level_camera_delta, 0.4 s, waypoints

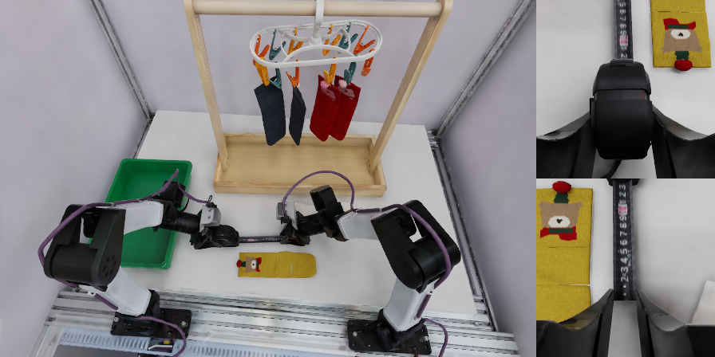R 37 864 362, -86 51 0, 1 1 100, 21. L -151 849 359, 86 51 -1, 0 -2 -100, 44. Camera 889, -1 83 56, 100 1 0

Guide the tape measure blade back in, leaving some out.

R431503503499504500479 L499502500500500502456
